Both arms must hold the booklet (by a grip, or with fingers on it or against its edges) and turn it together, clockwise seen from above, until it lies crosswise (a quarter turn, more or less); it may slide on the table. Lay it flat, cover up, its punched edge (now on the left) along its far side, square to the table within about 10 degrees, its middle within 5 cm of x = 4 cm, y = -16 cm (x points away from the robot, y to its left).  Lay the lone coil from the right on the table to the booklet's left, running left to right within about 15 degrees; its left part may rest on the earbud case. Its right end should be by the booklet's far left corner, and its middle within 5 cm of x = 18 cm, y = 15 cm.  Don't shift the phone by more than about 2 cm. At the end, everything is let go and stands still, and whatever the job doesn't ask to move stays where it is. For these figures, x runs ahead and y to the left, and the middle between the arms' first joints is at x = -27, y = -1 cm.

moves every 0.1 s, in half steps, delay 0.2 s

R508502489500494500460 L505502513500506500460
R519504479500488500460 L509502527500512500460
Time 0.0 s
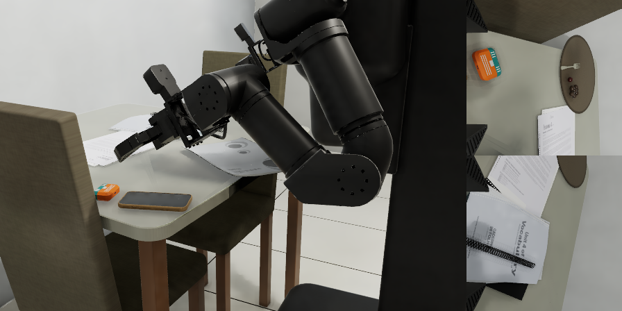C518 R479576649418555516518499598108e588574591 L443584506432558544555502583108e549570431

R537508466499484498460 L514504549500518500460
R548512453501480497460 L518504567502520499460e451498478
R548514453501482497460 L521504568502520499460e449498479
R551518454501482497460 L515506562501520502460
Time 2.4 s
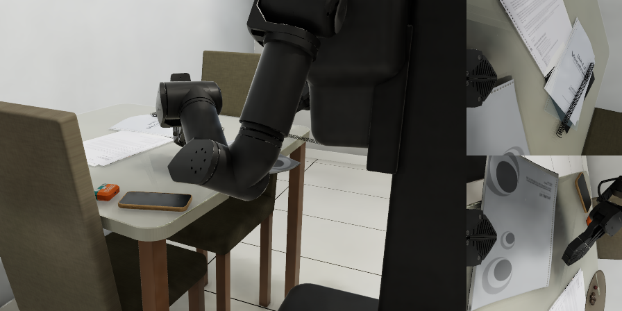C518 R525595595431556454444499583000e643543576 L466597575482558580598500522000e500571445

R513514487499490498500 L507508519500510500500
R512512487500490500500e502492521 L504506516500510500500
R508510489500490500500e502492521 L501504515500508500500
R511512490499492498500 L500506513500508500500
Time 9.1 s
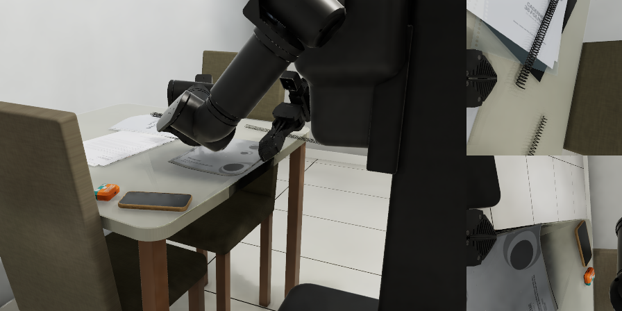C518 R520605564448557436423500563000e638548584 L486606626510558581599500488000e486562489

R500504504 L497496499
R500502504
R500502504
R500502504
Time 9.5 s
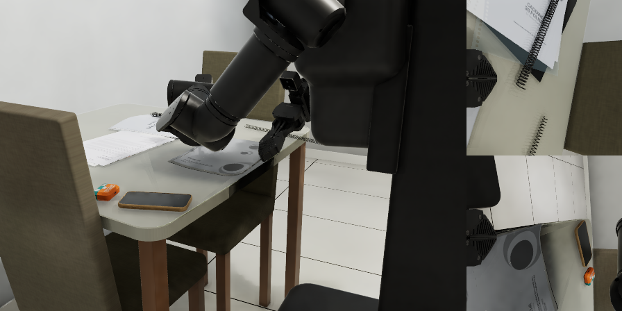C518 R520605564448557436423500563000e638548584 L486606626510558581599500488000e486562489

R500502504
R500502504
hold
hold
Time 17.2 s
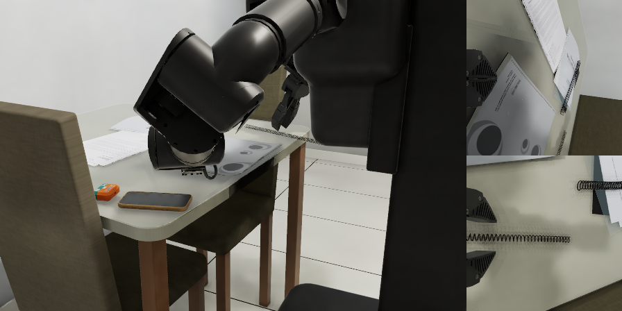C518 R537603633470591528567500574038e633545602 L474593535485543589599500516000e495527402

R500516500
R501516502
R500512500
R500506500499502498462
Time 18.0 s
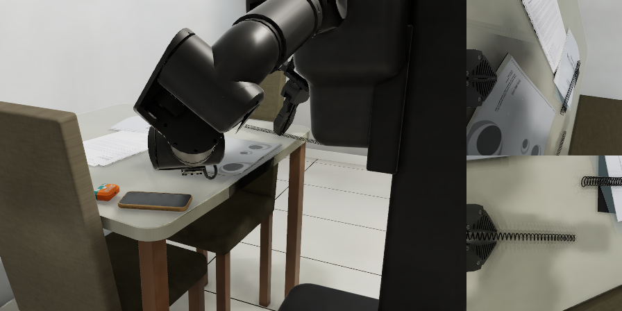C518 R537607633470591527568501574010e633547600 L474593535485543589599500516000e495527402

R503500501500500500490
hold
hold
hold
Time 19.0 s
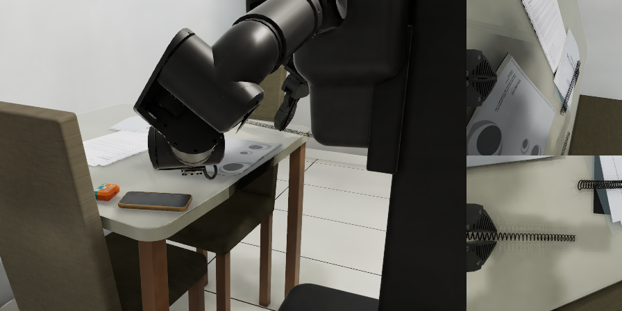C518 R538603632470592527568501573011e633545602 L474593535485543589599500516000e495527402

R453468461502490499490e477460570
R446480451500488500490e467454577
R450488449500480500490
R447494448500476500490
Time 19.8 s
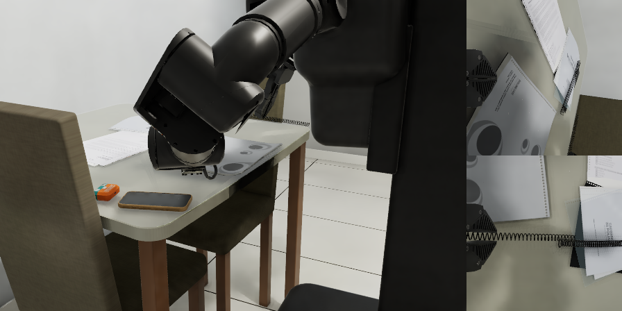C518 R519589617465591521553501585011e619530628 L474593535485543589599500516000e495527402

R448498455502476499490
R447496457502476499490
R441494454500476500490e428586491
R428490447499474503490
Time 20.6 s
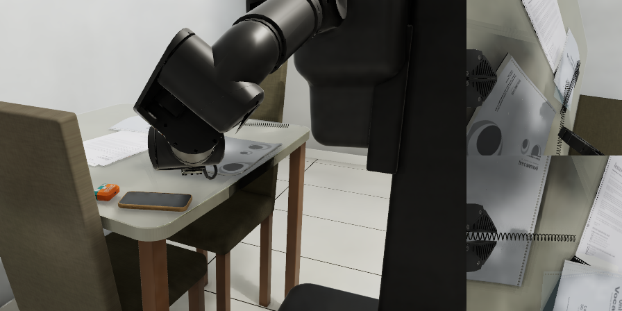C518 R498589597461592509521499598011e588537637 L474593535485543589599500516000e495527402

R443496455501478502490
R445498449500476500490
R443498450500476500490e421496490
R443498453501478502490e425484493
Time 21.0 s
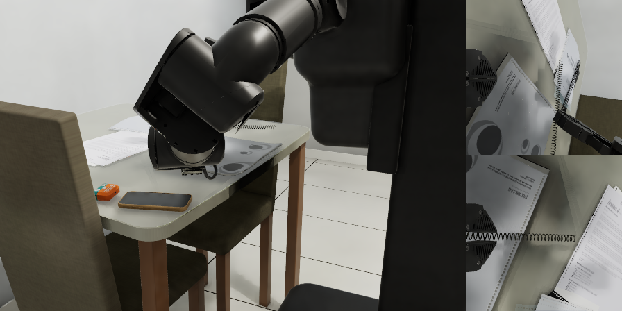C518 R487589587460592501504500600011e573541635 L474593535485543589599500516000e495527402

R443498455503478501490
R446500451500476500490
R445500449500476500490
R444500452501478502490e430484477
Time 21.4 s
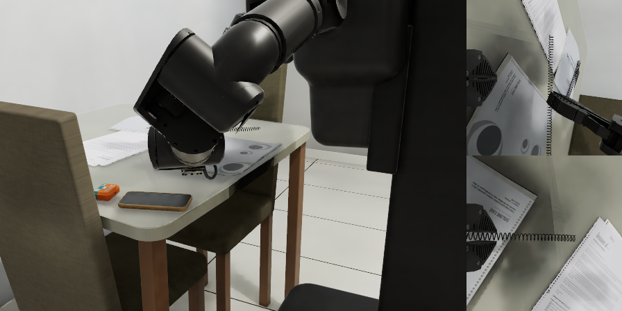C518 R476589576460592495487500599011e558540631 L474593535485543589599500516000e495527402

R445500449500478500490e434480475
R446500455502478499490
R446502451501478502490
R446502451501476502490
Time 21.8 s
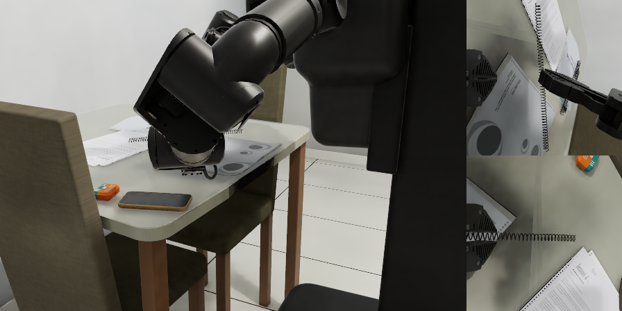C518 R465590566462592488471500596011e544538625 L474593535485543589599500516000e495527402

R448504450500476500490
R446504451500478500490e443466466
R448504450500478500490e444456470
R447504457503478501490
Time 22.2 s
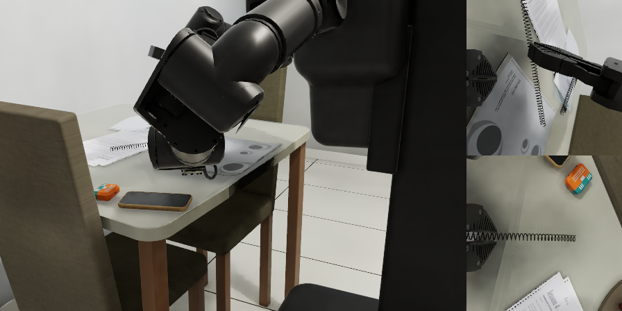C518 R455591555464591481454501589011e532536617 L474593535485543589599500516000e495527402

R450508454503478501490
R451512451502478499490
R453512452502478499490e456446466
R452520455501478502490e461446466
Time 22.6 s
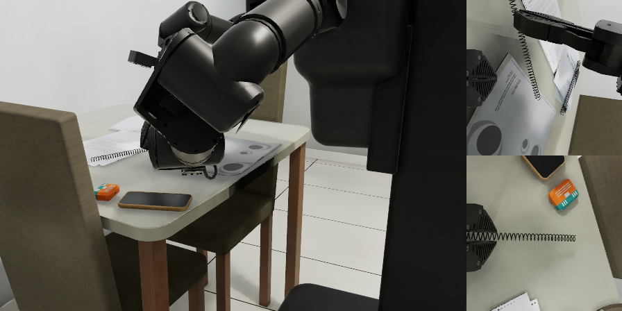C518 R445593547467591476442500582011e523530611 L474593535485543589599500516000e495527402

R455526469504478503490
R467528474504482500490
R471520479503486501490
R481520485501486502490
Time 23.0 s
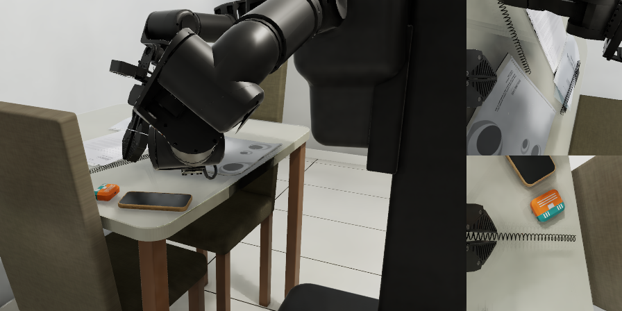C518 R436598536472591470428501570011e515521602 L474593535485543589599500516000e495527402

R487522493503484501490
R494522496503486501490
R494518496503488501490
R495516498500490500490
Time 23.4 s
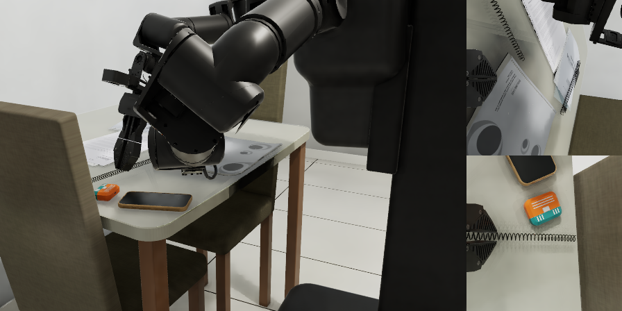C518 R432602532475591467421500561011e512519598 L474593535485543589599500516000e495527402

R496508500
R497510504
R497512504
R501516502
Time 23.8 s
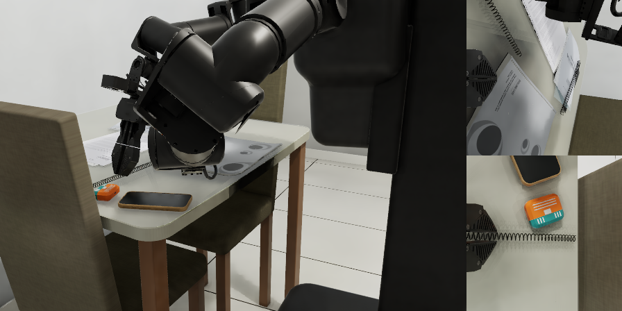C518 R431605531477591466418500557011e511519597 L474593535485543589599500516000e495527402

R502512499
R502506499
hold
hold
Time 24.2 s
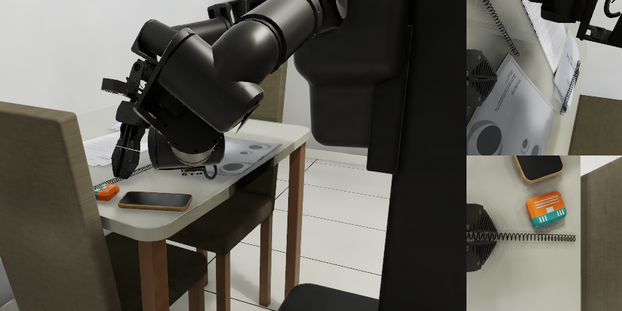C518 R431607532477591466418500557011e511520596 L474593535485543589599500516000e495527402

hold
R500500500502500499524
R500500500502500499524
R498500501500500500520
R499500503500500500508
hold
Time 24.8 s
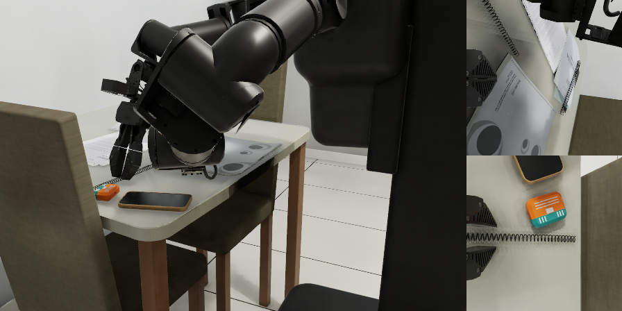C518 R431607531477591466418500557029e511520596 L474593535485543589599500516000e495527402

hold
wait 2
R501484502
R502468504
R505444509
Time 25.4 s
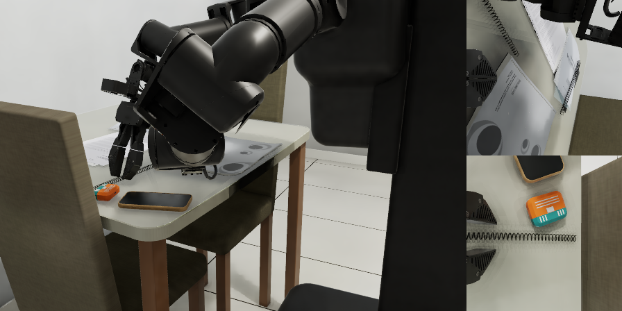C518 R432607532477592467418500557033e511519596 L474593535485543589599500516000e495527402

R508430516
R511426526
R515430530
R508458521
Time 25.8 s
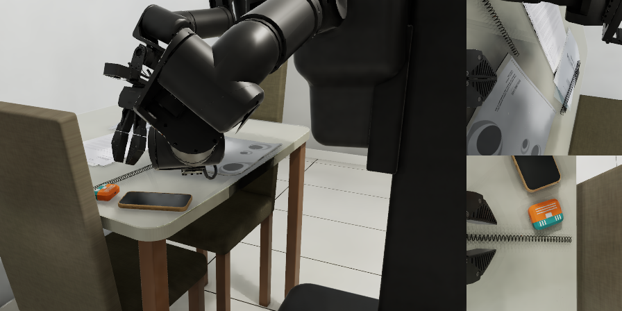C518 R434596534478592467418501557033e512515600 L474593535485543589599500516000e495527402

R498484505e505504509
Re503510501
R504500494
R502500495
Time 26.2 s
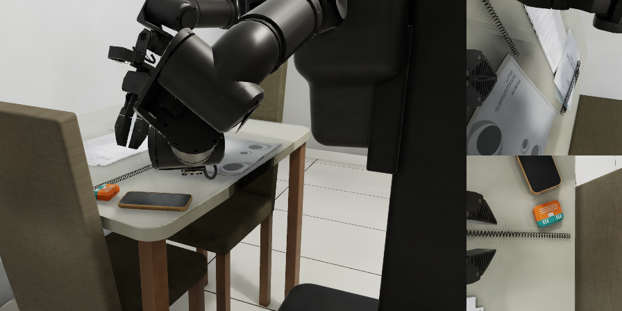C518 R435589538477592467418499557033e513512605 L474593535485543589599500516000e495527402

hold
hold
hold
hold
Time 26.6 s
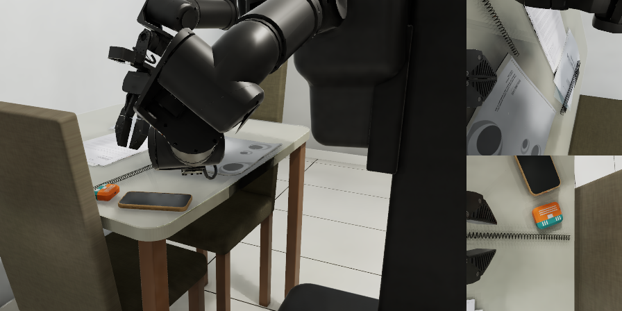C518 R435589538477592467418500557033e514512605 L474593535485543589599500516000e495527402

hold
hold
hold
hold
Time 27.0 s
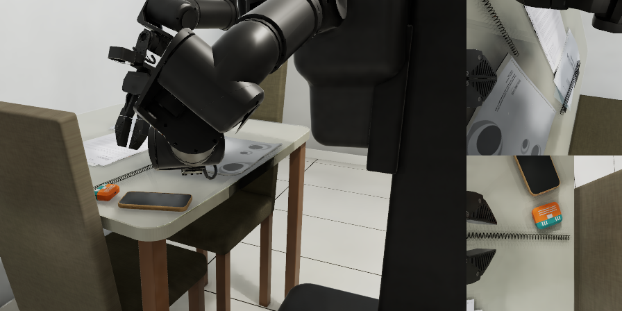C518 R435589537477591467418500557033e514512605 L474593535485543589599500516000e495527402

hold
hold
hold
hold
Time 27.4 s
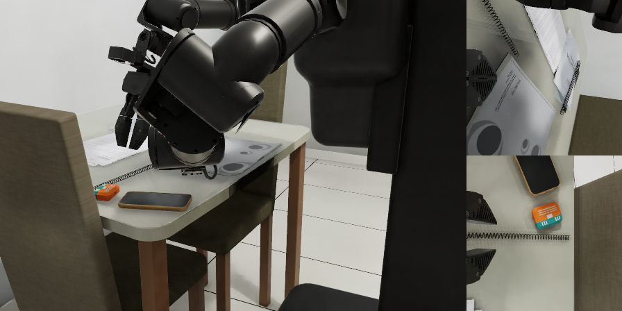C518 R435589537477591467418500557033e514512605 L474593535485543589599500516000e495527402

hold
hold
hold
hold
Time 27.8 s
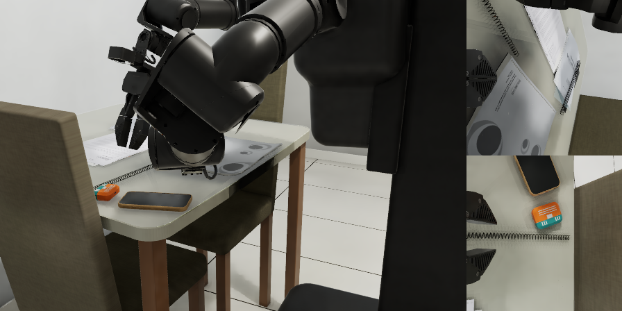C518 R435589537477591467418500557033e514512605 L474593535485543589599500516000e495527402

done
